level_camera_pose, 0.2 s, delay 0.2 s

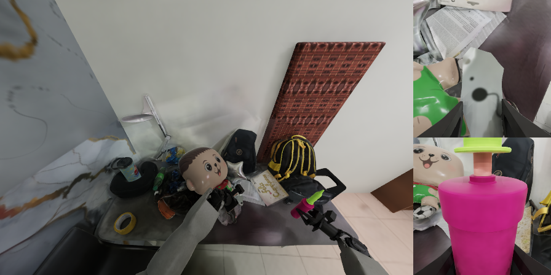R 527 715 272, -61 0 79, 79 0 61, 46. L 155 708 307, 56 78 26, 41 1 -91, 39. Base. Camera 878, 0 61 79, 100 0 0
R632679318439500579579500561046 L539677327556578526541501409039 B500500500

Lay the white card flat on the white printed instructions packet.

R632679318439500579579500561032 L555684342556578527542502409035
